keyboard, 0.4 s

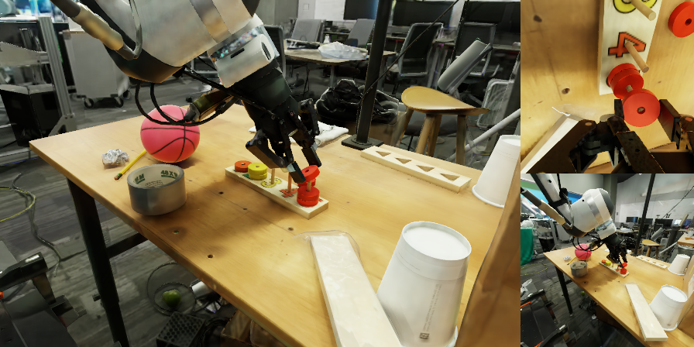R 77 232 491, 50 86 -10, 65 -30 70, 35. Camera 305, 1 44 90, 100 -2 0

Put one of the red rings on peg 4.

> r1 x34
